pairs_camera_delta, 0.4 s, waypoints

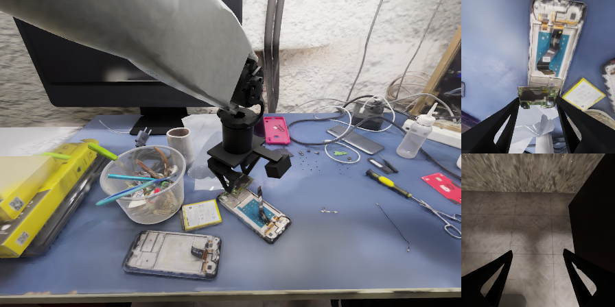R 364 430 675, -1 19 98, 100 -4 2, 89. L 14 55 453, 1 79 62, -63 48 -61, 63. Base. Camera 362, -1 -79 -61

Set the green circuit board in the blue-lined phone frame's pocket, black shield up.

R: position x=+1 y=+0 z=+0 | L: position x=-7 y=+11 z=-1 rotation rx=-0.1 ry=+2.5 rz=+2.3 grip=-10 | base forward=+0 left=+0 turn_left=+0.0
